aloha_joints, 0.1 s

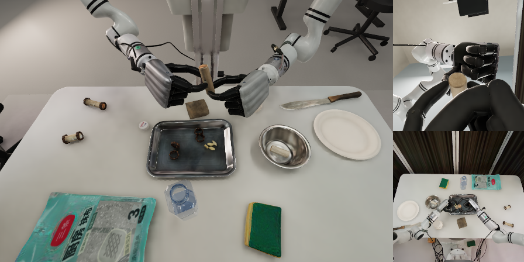R joints 46 -100 8 -73 -83 59 52, 406 -5 201, -19 95 24, 98 16 15, 36, tips -35 91 121, -52 121 139, -39 71 78, -49 76 61, -64 78 50. L joints -45 -108 -2 -56 87 67 -57, 409 13 171, -21 -97 15, 97 -18 19, 21, tips 19 96 118, 42 116 141, 33 73 79, 47 77 69, 61 81 58. Camera 719 7 469, -53 -6 -84, -5 100 -4
[-0.788, -1.877, -0.029, -0.977, 1.513, 1.177, -0.992, 0.20, 0.019, 0.096, 0.118, 0.042, 0.116, 0.141, 0.033, 0.073, 0.079, 0.047, 0.077, 0.069, 0.061, 0.081, 0.058, 0.798, -1.750, 0.139, -1.267, -1.447, 1.033, 0.901, 0.36, -0.035, 0.091, 0.121, -0.052, 0.121, 0.139, -0.039, 0.071, 0.078, -0.049, 0.076, 0.061, -0.064, 0.078, 0.050]

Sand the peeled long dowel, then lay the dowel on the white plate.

[-0.789, -1.873, 0.021, -0.881, 1.575, 1.208, -1.024, 0.00, 0.019, 0.096, 0.118, 0.042, 0.116, 0.141, 0.033, 0.073, 0.079, 0.047, 0.077, 0.069, 0.061, 0.081, 0.058, 0.793, -1.686, 0.091, -1.234, -1.500, 1.033, 0.930, 0.50, -0.036, 0.090, 0.123, -0.052, 0.123, 0.139, -0.039, 0.071, 0.078, -0.049, 0.076, 0.061, -0.064, 0.078, 0.050]
